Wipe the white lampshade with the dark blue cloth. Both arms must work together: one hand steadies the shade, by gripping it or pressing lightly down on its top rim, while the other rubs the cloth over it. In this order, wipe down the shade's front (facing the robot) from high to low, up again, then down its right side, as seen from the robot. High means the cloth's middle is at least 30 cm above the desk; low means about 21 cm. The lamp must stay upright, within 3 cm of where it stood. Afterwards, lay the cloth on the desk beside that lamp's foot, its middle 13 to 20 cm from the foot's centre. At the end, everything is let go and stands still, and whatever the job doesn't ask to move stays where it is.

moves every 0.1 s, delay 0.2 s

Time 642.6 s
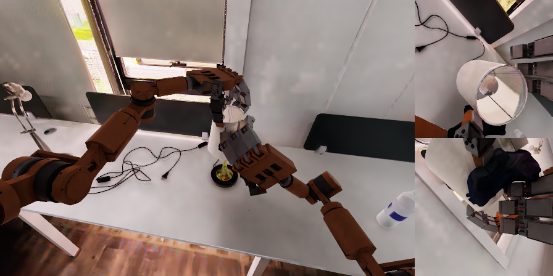C541 R523616372493521597497598478046e596633269 L511604396491597478522524595080e426581306 E500541

R511494486491497518500
R515494487487496523500
R519492491485495526500
R521493495482494526500
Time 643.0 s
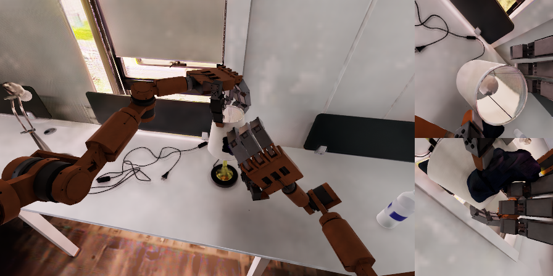C541 R527613367483530594477591467046e593635264 L511604396491597478522524595080e426581306 E500541

R523492501482494526500
R525494505482493526500
R526496509482492526500
R526496511482492526500
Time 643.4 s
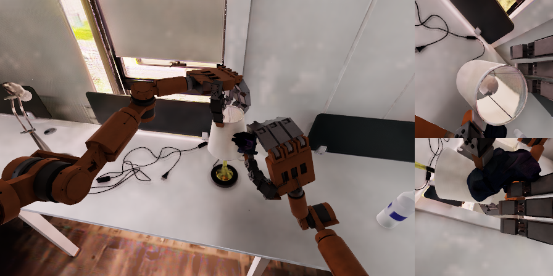C541 R538611367456544578449560438046e587637255 L511604396491597478522524595080e426581306 E500541

R523499514481492525500
R521501516480493525500
R517503518479493525500
R513504518478493524500
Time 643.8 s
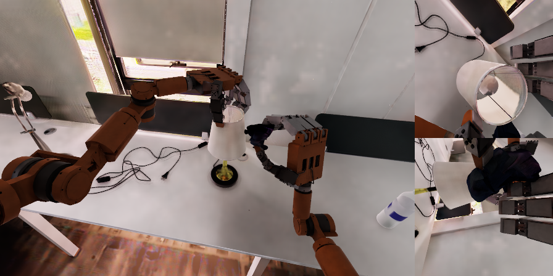C541 R546610372434543562443524422046e583638250 L511604396491597478522524595080e426581306 E500541

R510504520478493523500
R508504521478492523500
R501503521479492521500
R495503521479492519500
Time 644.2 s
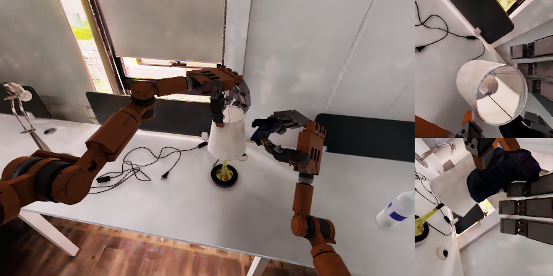C541 R550612381415534541451478416046e576637245 L511604396491597478522524595080e426581306 E500541

R488503518483493514500
R484503515487494510500
R485502510492497506500
R487501505496499502500
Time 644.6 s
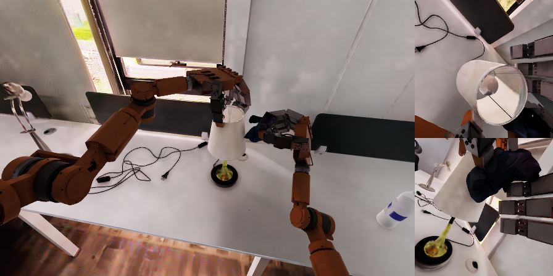C541 R546614388406524524466448421046e571636244 L511604396491597478522524595080e426581306 E500541

R491501502
R494501501
R497500501
hold
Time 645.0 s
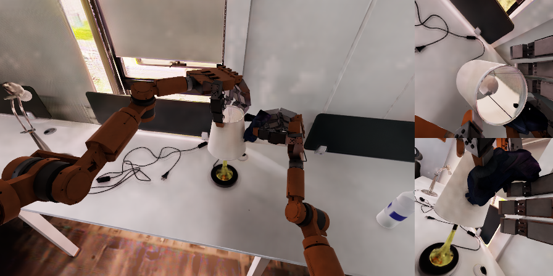C541 R543614389405522523468445423046e567634245 L511604396491597478522524595080e426581306 E500541

hold
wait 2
R499501500500500501500
R499502500
R498502500500500502500
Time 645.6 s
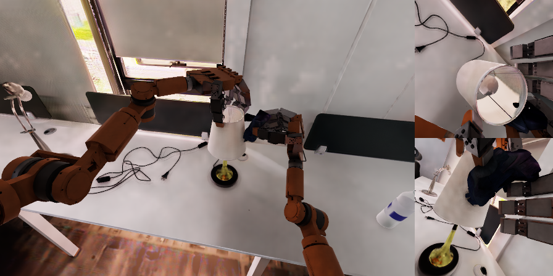C541 R543614390405522524468445423046e567634245 L511604396491597478522524595080e426581306 E500541

R498503501
R498503501500500502500
R498502500
hold
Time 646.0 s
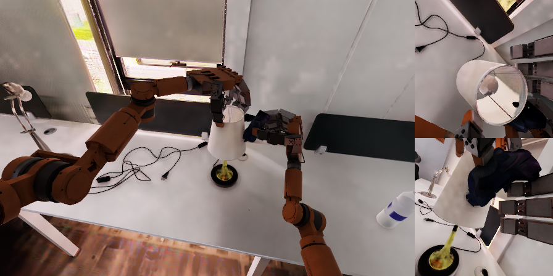C541 R542615390405519524470444423046e566634246 L511604396491597478522524595080e426581306 E500541

Re505502501
Re505502501
hold
hold
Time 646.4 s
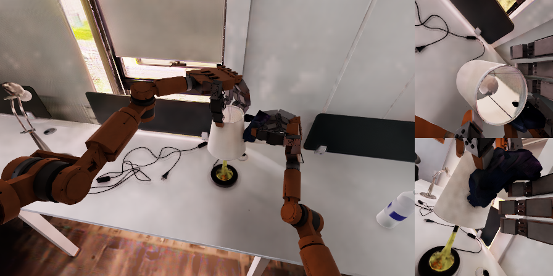C541 R542615390405519524470444423046e567634246 L511604396491597478522524595080e426581306 E500541

hold
hold
hold
hold
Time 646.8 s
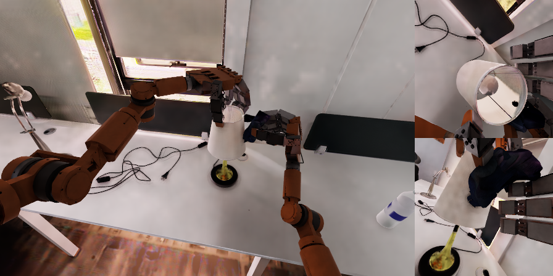C541 R542615390405519524470444423046e567634246 L511604396491597478522524595080e426581306 E500541

hold
R501503500
R501505500
R502510500499501501500
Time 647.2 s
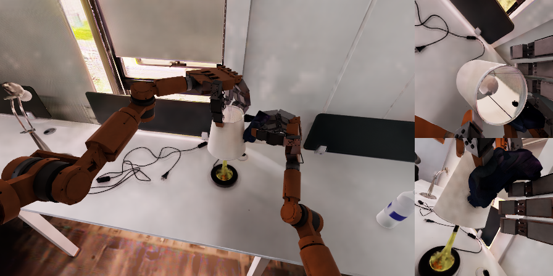C541 R542615390405519524470444423046e567634246 L511604396491597478522524595080e426581306 E500541

R503513499
R503519499
R503522499498500500500
R504525499
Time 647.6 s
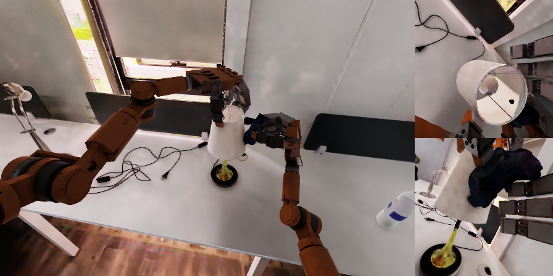C541 R543620390405518524470444423046e568635246 L511604396491597478522524595080e426581306 E500541

R504525499498500501500e511504501
R504527499498501500500
R504526499498501500500
R504526499498500501500
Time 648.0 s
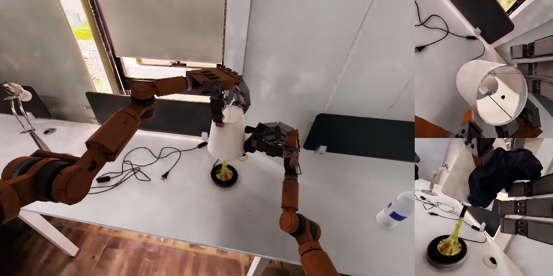C541 R544631389405518524470441425046e571636246 L511604396491597478522524595080e426581306 E500541

R503525499498500501500
R503523499
R502519499498500500500
R502513500
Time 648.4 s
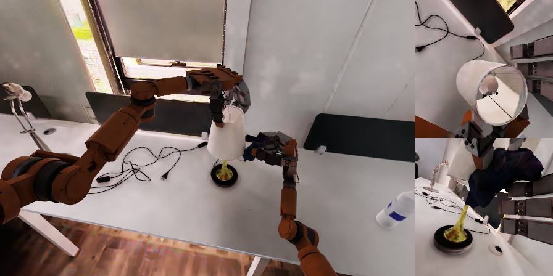C541 R545642388404518524471438427046e574636247 L511604396491597478522524595080e426581306 E500541

R502508500
R501503500
hold
hold
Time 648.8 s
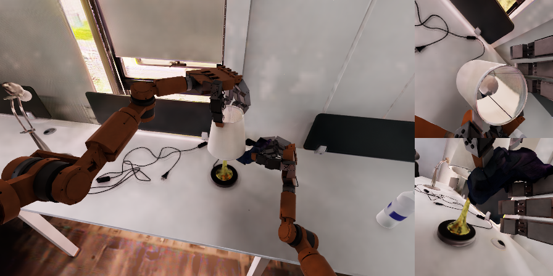C541 R546646388404518523470437428046e574636248 L511604396491597478522524595080e426581306 E500541

hold
hold
hold
hold
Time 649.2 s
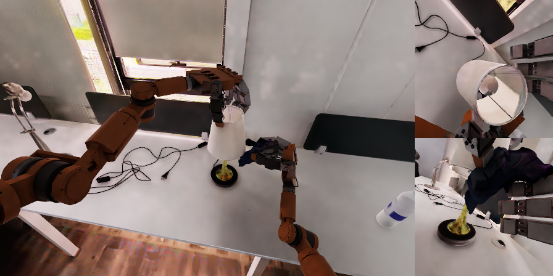C541 R546646388404518523470437428046e574636248 L511604396491597478522524595080e426581306 E500541

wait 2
R499499500
R498499501
R497498501
R496496501
R496497501
R496498501
R498499500
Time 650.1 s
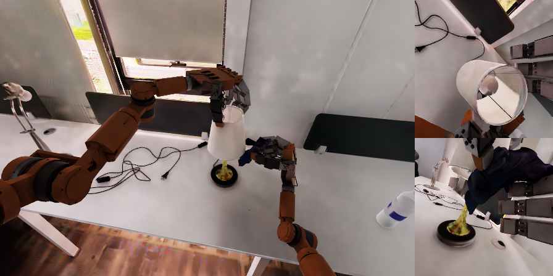C541 R545645389405518524470437428046e574636248 L511604396491597478522524595080e426581306 E500541

hold
hold
hold
hold
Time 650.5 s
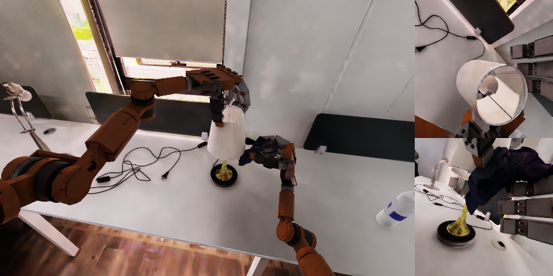C541 R545645389405519524470437428046e573636248 L511604396491597478522524595080e426581306 E500541

hold
R502499500500500499500
R505499499
R510498497499500496500
R514497496498501493500
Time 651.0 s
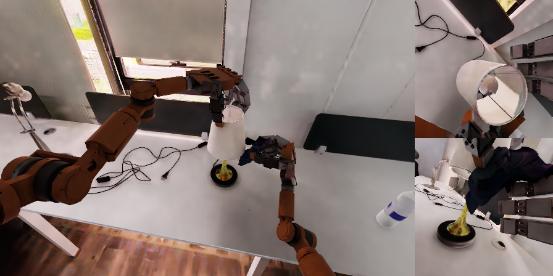C541 R545644389405519523470437428046e574636247 L511604396491597478522524595080e426581306 E500541

R518495495496501487500
R518494494495501482500
R517498494494501477500 L499500500500500500508
R514503494493501473500 L498500499500500500508
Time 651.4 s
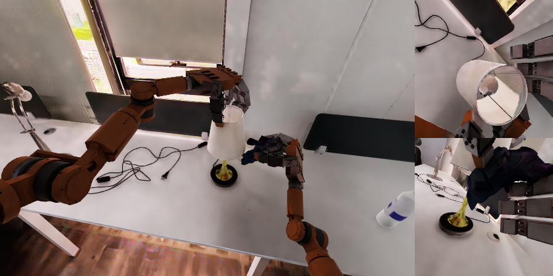C541 R552642387412542522455442432046e576638241 L511604396491597478522524595083e426582306 E500541

R511513494492502472500 L498500498500500500514
R508520494491502471500 L497500498500500500514
R506528494491502471500 L496499498500500500515
R505532494491502471500 L496498498499500500513
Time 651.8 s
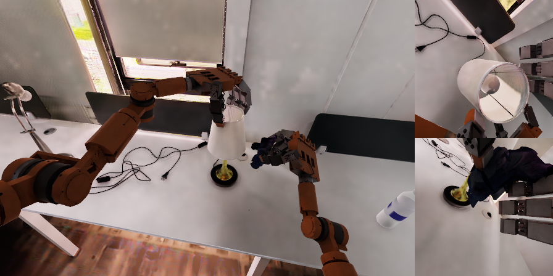C541 R557647385435574518434457439046e576638238 L511604395491597477522524594098e425583306 E500541

R505533495491502471500 L497492499500500501509e493497503
R504533495491502471500 L497487499
R503532496492501474500 L497480499
R501531497493501477500 L497476500
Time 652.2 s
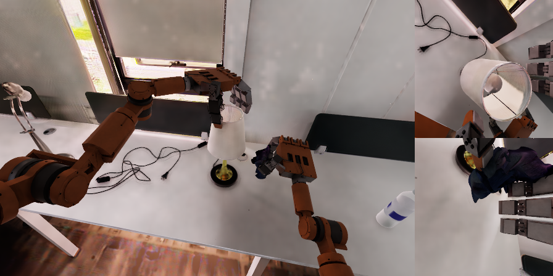C541 R559660382474596509418483445046e571636237 L510602394489597477522525594115e424583307 E500541

R499528499495501483500 L498477500
R495525501496501489500 L499479500
R494524503498501494500 L499485500
R490522504 L499490500
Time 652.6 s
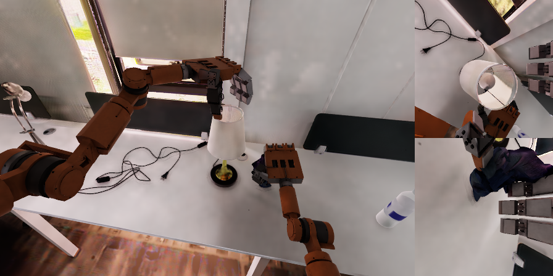C541 R558675382501600500415500447046e564634239 L509591394490597477522524594115e422579308 E500541

R492520504 L499496500
R494519504
R495515503
R496510502e507502506
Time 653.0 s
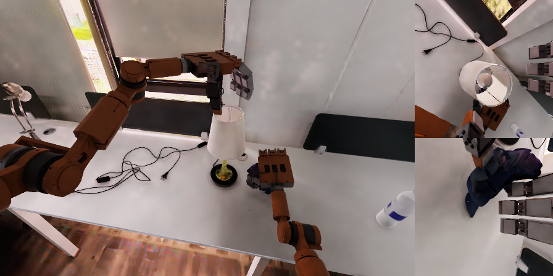C541 R555682383501600499415501447046e563633242 L509590394490597478522524595115e422578309 E500541

R498506501e508503504
R500504501
R500502501
hold
